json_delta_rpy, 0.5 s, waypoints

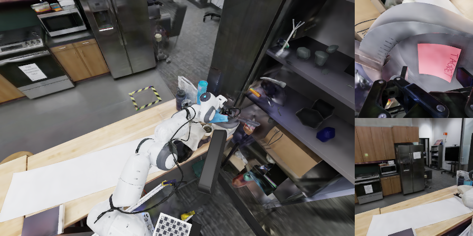R 158 -887 186, -20 -54 -82, 72 49 -49, 82. Camera -149 -203 1116, 45 -35 -82, -62 -78 0

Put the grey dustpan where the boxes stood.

{"arm": {"position": {"x": 9.7, "y": 25.1, "z": 56.8}, "rotation": {"roll": 0.4, "pitch": 0.3, "yaw": 1.2}}}
